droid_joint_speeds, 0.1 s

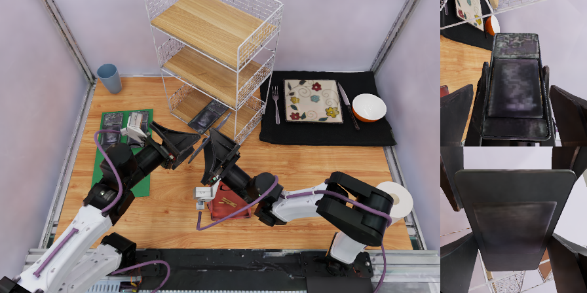R joints 62 96 35 82 7 -92, 260 54 290, 55 76 35, -21 -28 94, 75. L joints -25 44 33 7 16 -70, 248 99 295, 74 -66 -7, -16 -28 95, 86. Camera -162 5 971, 51 2 -86, 1 -100 -2

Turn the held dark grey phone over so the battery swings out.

[0.00, 0.00, 0.00, 0.00, 0.00, 0.00, 0.60, -0.09, 0.00, -0.01, -0.01, 0.08, 0.01, 0.00]
